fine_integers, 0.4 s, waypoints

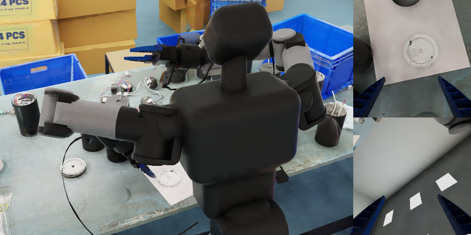R 426 172 457, 9 98 16, -75 -4 66, 102. L 287 170 59, -1 -48 -88, -100 -5 4, 101. Camera -860 464 1163, 76 -27 -60, -33 -94 0
42552,17196,45677,-6245,15674,17681,10185,28676,17003,5908,19947,-18700,4681,10107

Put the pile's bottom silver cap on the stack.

42550,17197,45674,-6243,15677,17689,10217,26364,10061,4194,17365,-21016,4358,10220
